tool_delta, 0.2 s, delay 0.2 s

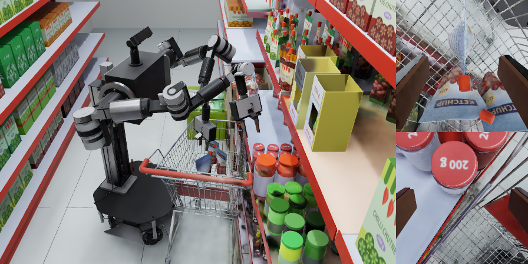R 249 929 1355, 25 90 -36, -83 0 -56, 66. L 31 1182 1591, -5 100 3, -58 -5 81, 50. Camera 1090, 0 56 83, 100 0 0

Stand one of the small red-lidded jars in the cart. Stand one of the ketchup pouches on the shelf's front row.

R502493506500500500499 L502502516499500500498
